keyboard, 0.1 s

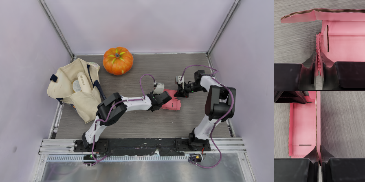R 243 889 483, -80 58 11, 17 4 99, 2. L 109 938 458, 10 72 69, 99 2 -17, 8. Camera 962, -2 87 50, 100 2 0

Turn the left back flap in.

R> f1 w3 k3 x2 L> x5
